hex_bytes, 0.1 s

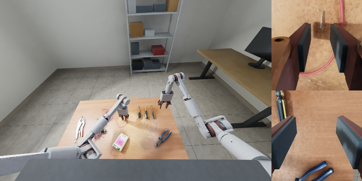R 221 687 480, 1 100 0, 100 -1 3, 45. L -130 789 426, 0 100 0, 98 0 -22, 22. Base. Camera 816, -2 70 71, 100 3 0

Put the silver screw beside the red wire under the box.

80080080080080080068C8048268077EA7FC7EFB94800800800
